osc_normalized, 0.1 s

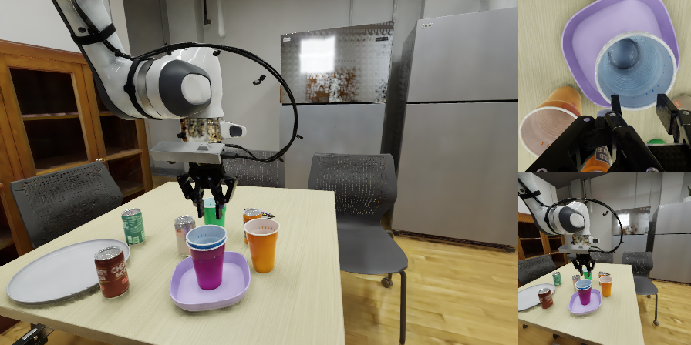R 494 -83 180, 3 1 -100, 0 100 1, 39. Camera 1 -323 420, 94 23 -26, 23 -97 -3

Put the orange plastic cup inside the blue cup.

[0.095, -0.120, -0.002, -0.008, -0.003, -0.003, -0.22]
